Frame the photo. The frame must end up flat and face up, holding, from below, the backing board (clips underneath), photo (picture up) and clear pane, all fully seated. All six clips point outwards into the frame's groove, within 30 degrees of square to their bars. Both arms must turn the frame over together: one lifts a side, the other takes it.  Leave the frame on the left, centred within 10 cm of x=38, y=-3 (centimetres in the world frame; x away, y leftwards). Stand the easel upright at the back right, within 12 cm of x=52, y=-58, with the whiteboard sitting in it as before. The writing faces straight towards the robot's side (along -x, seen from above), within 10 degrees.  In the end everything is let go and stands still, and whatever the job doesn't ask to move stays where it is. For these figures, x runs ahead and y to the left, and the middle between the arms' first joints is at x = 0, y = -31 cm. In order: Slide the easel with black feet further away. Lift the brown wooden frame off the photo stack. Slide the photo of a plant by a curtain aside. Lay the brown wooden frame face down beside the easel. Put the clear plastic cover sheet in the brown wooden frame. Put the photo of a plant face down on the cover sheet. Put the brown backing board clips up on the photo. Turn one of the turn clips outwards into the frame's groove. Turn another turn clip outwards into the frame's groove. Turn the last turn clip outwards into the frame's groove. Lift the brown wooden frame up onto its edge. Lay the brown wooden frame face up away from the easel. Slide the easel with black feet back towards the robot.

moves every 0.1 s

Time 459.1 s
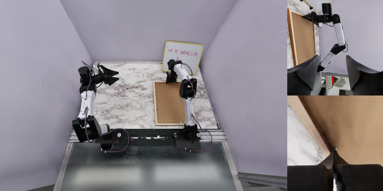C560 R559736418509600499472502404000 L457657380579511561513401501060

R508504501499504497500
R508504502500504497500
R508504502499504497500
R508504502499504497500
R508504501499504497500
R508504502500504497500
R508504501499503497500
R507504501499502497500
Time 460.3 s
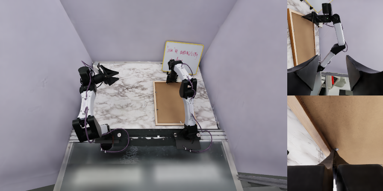C560 R560736418509600499469501405000 L457657380579511561513401501060

R504504501
R504504501
R504504501
R503504500
R503504500
R503504500
R503504500
R503504499
R503504500
R503500498
R503495496
R501489500502499499500
R500482504505499499500
R497472491506496498514
R495461477507492497508
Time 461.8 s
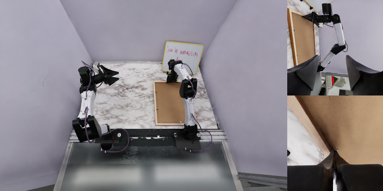C560 R562736417513599498468503405005 L457657380579511561513401501060

R490459473506485496513
R479453478507477499500
R471456488507471501511
R466464486504466501508
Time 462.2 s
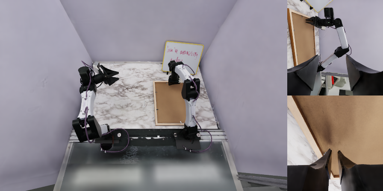C560 R564732411522598502481506402017 L457657380579511561513401501060

R465468485502465501512
R467469484502464501508
R468467485502465501512
R469464485503465501508
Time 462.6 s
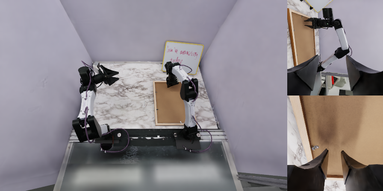C560 R560732408526596504508502400031 L457657380579511561513401501060

R468463487503464502505
R468464485502464502500
R468465487503464502500
R468467487503464501500
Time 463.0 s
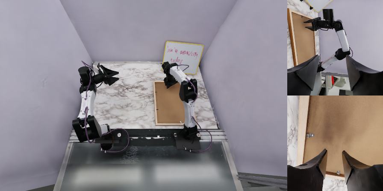C560 R557731405529595509534498406034 L457657380579511561513401501060

R467467487504465502500
R465467488506465502500
R463467484507465503500
R462468482508464504500
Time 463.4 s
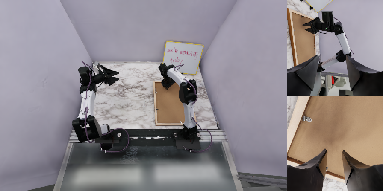C560 R553730400531594515558494419034 L457657380579511561513401501060

R460468480509464504500
R459469480510464505500
R458470480511464505500
R458471480511464506500
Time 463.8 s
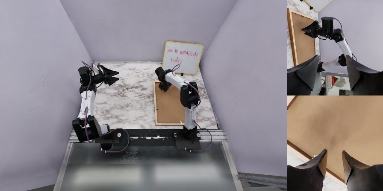C560 R547729393527593526578494438034 L457657380579511561513401501060

R458472481511464506500
R457472482511465506500
R457473481510465506500
R457473480510464506500
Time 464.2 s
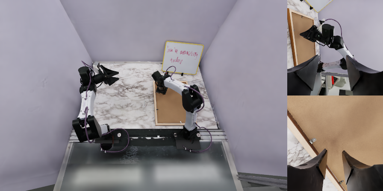C560 R540729386521591536592495461034 L457657380579511561513401501060

R456473480510464506500
R457473482511466507500
R461473488510473508500
R467478490508478508500
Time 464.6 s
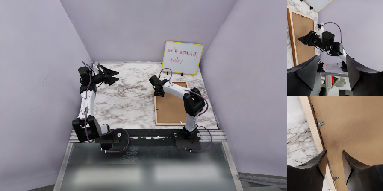C560 R534728381513589544598494483034 L457657380579511561513401501060

R472482491506482508500
R474485489505484508500
R474485489504485508500
R473482490505485509500
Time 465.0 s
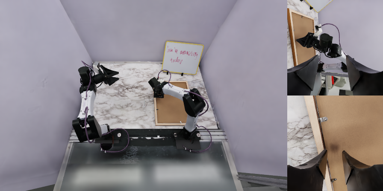C560 R534731379511589545599493490034 L457657380579511561513401501060

R473480492505486509500
R476481492504488509500
R476482493503489509500
R477482494503490509500
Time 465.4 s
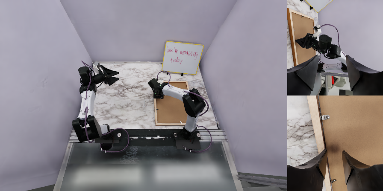C560 R533732378510588546599493492034 L457657380579511561513401501060

R478481494503490509500
R477481494503490509500
R477480494503490509500
R477479494503490509500
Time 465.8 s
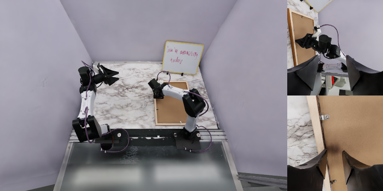C560 R533733378510588546599493493034 L457657380579511561513401501060

R477479494503490509500
R479481494502491509500
R483485496501494508500
R490493497500496505500
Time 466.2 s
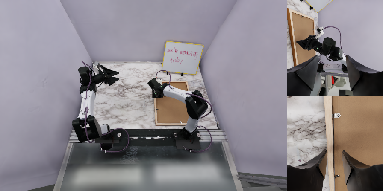C560 R528727377501587550600499500034 L457657380579511561513401501060

R495500498498498502500
R498503498
R499503499
R501502500
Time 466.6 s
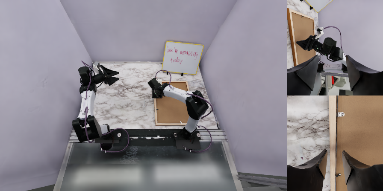C560 R527727377498587549600501502034 L457657380579511561513401501060

R501502500
R501502500
R501502500
R501502500
R501502500
R501502500
R501502500
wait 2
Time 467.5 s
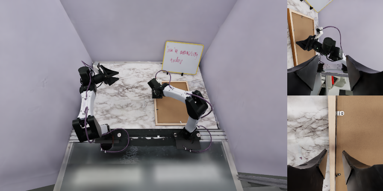C560 R527728376499588548600500502034 L457657380579511561513401501060

R500498502
R500498502
R500498502
R500499502
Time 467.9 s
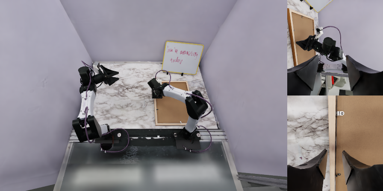C560 R527728377499588548600500502034 L457657380579511561513401501060

hold
R496504504502501501500
R493509507503502502500
R493509506503501502500
R493511506503501503500
R495511505503501502500
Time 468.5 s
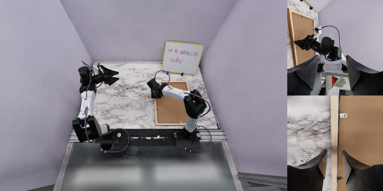C560 R526729378499587549600501501034 L457657380579511561513401501060

R497513504502501502500
R500517500
R502518498
R503518496499501500500
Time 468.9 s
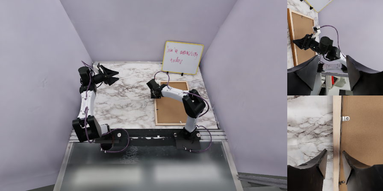C560 R525732379498587550600502501034 L457657380579511561513401501060

R503517496
R503516496
R503513496
R503511496
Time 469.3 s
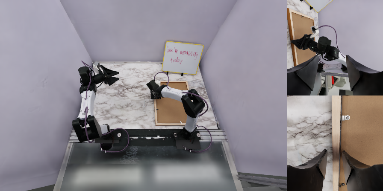C560 R525734379498587550600501501034 L457657380579511561513401501060

R502509497
R503509497
R503509496
R503509496
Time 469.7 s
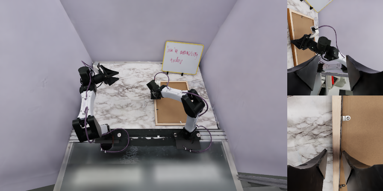C560 R525735378498587550600502501034 L457657380579511561513401501060

R503507497499501499467
R501504499500501500467
R499502500500500500479
R498502500500500501487
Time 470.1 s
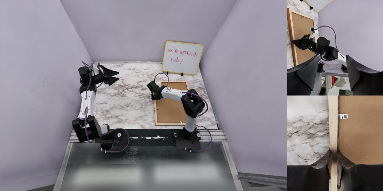C560 R526736378499587550600500500014 L457657380579511561513401501060

R499502500500500501487
R499502500500500501487
R499502500
R499502500
R499502500
R499502500
R499502500
R499502500
R499502500
R499502500
R499502500
R499502500
R499502500
R499502500
R499502500
R498491496498499505490
R497481493496498509490
R498467492496498514490
R500452491496498519490
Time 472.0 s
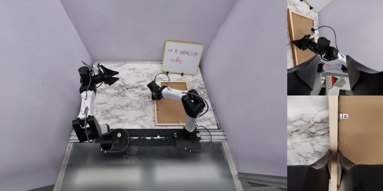C560 R526735377497587548600503501014 L457657380579511561513401501060

R500446492496499520490
R498439495498499522490
R494439495498499523490
R492441496498499522490
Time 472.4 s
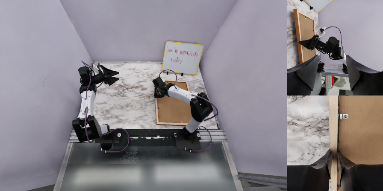C560 R527723377484587547598518501014 L457657380579511561513401501060

R486436497498499524490
R480430499499498526490
R477428499499498527490
R475424498500497529490
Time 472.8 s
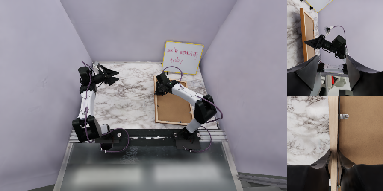C560 R526713378473584546595531499014 L457657380579511561513401501060

R475420499501496530490
R479432498502496526490
R479431498503496526490
R480428499503496527490
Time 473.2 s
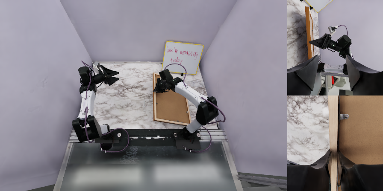C560 R523704378462581545590544498014 L457657380579511561513401501060

R480418503504497531490
R481423503505497528490
R482425500506497527490
R477423500506496528490
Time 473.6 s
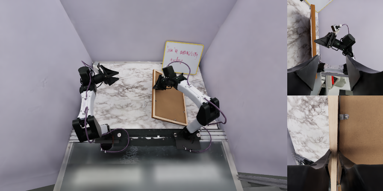C560 R521696380452575545583556495015 L457657380579511561513401501060

R479430501507497525490
R474421504508497529490
R478429503508497525490
R479427504509497525490
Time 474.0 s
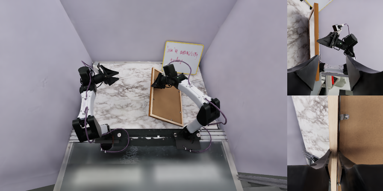C560 R517690381445570546576565493015 L457657380579511561513401501060

R471422505509497527490
R474428504510496525490
R466423505510496527490
R473432504510496523490
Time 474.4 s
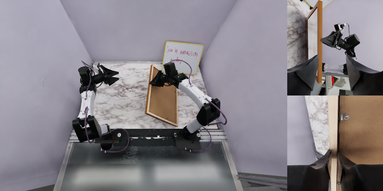C560 R514684383438563548568573491015 L457657380579511561513401501060

R467429505510496525490
R458428505510495527490
R462434504510495524490
R456431504510494526490
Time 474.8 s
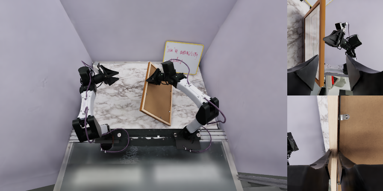C560 R507679385433555549559580491015 L457657380579511561513401501060

R467436502510494522490
R469435503510495522490
R462435501510495523490
R452435501510495524490
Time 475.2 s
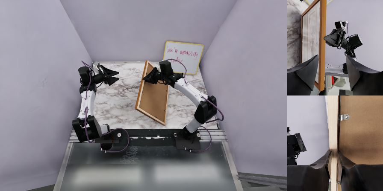C560 R500676387429549550552585491015 L457657380579511561513401501060

R457437500510495522490
R463438500510496521490
R464437502510497521490
R458436504510498521490
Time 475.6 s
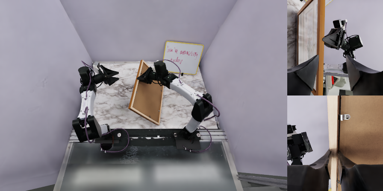C560 R489675387424544548546588492015 L457657380579511561513401501060

R462437502510498520490
R464437500510497519490
R463437499509497520490
R457436502509498520490
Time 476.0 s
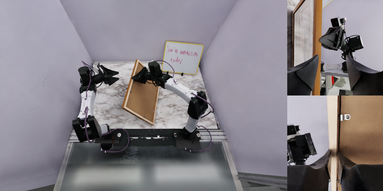C560 R479675387422540548542590492015 L457657380579511561513401501060

R463438500509498519490
R467438497509497519490
R474437497509497518490
R474436501509498519490
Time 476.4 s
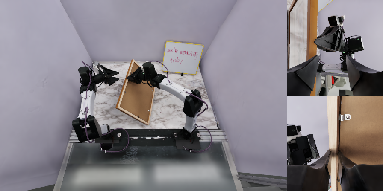C560 R470675387420538547539592492015 L457657380579511561513401501060

R475430500511497521490
R481430497511497520490
R483424495512496522490
R487425496511496521490
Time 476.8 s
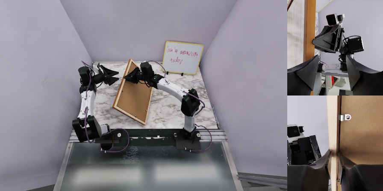C560 R466674388419535547535593493015 L457657380579511561513401501060

R489426497511496520490
R505428496511496523490
R519428495511496526490
R520430494511496525490
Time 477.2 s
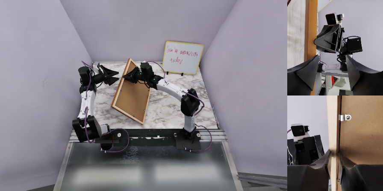C560 R465672388416527547528596494016 L457657380579511561513401501060

R518431492510496521490
R525434494509497521490
R535436494509497523490
R534436493509497522490
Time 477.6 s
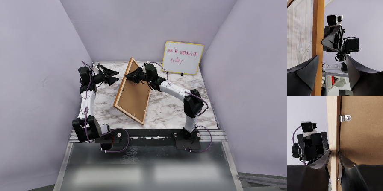C560 R470669387413518546518598496016 L457657380579511561513401501060

R539443495507498521490 L500496501502499500500
R540451498506499520490 L499492503503498499500
R535454496506499518490 L499492503503498499500
R533461498505500515490 L509493503503501497489
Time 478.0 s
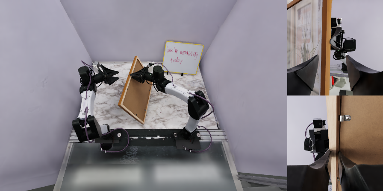C560 R479665387411506546506600498016 L457656381579510561512401500058

R528469500503501512490 L517495502502503495489
R527473500503501510490 L523498501501505494492
R523475500502501508490 L517501502500503495500
R518476501502501506490 L513502503499502496488
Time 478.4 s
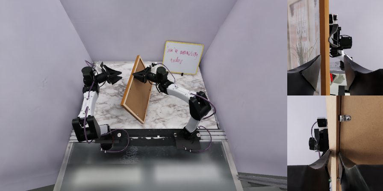C560 R483663386411501546500600499016 L463654380582505557508400497048

R514477502502501505490 L510504504498501496488
R513478501501501504490 L511507504497502496492
R513478501501501504490 L511509504497502497500
R513478501501501504490 L510509505497502497500
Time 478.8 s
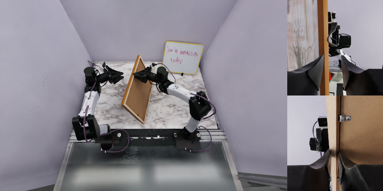C560 R484663387411500546500600499016 L466655380584503554505400498038

R512478501501502504490 L510508504498502497500
R508479498502501504490 L510508503497501497500
R504480495502500504490 L508507503498501498500
R500481494503499503490 L505505503
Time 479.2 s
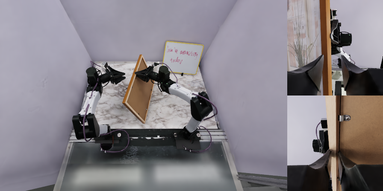C560 R487662388412501547499600496016 L469656380586502551504400499038

R499483495504499503490 L502505504
R498485496504499503490 L501505504
R498486497505499503490 L501506504
R498487498505500502490 L501506504
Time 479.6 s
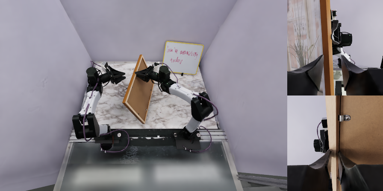C560 R487661388412501547498600495016 L469656380586502551503400498038

R499487499505500502490 L501506503
R500487499505500502490 L501504502
R500488499505500502490
R500488500505500502490
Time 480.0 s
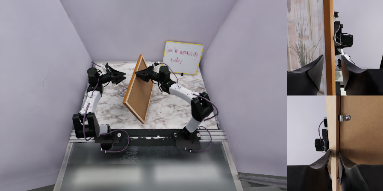C560 R487661388412500547498600496016 L469657381585502552503400500038

R500489500505500502490
R499490500504500502490
R499492500503500501490
R499494500
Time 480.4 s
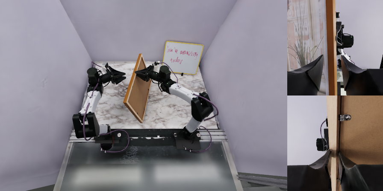C560 R487659388412498547497600498016 L469657381585502552503400500038

R499495500
R500498500
hold
hold
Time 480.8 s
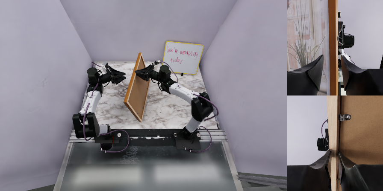C560 R487658388412497547496600499015 L469657381585502552503400500038

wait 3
R499499499500498500490
R499498497500496500490
R499497497500494500490
R499498498499493499490
